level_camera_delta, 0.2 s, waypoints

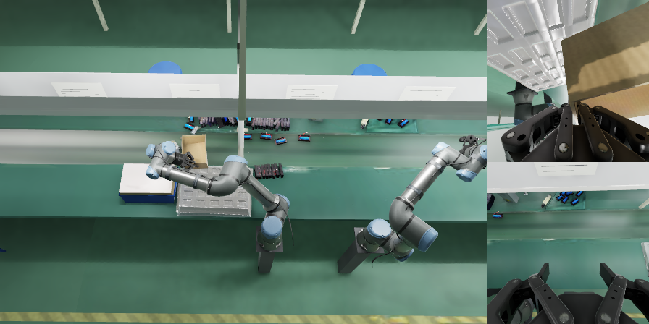R 1139 1776 1053, -1 89 46, 100 1 -1, 87. L -269 2035 1137, 77 63 5, 12 -21 97, 7. Camera 2286, 1 87 50, 100 -1 0

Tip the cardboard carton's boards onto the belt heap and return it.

R500500500500500500500 L542475442498512500499
